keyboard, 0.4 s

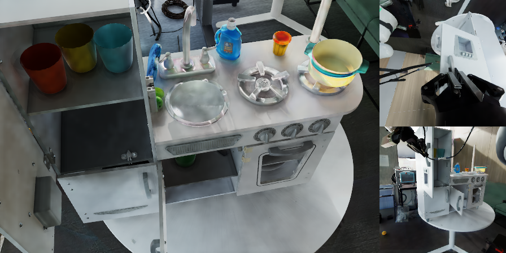R -342 593 244, 68 63 39, -50 0 87, 15. Camera 1200, 0 81 59, 100 1 0

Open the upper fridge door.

> x15
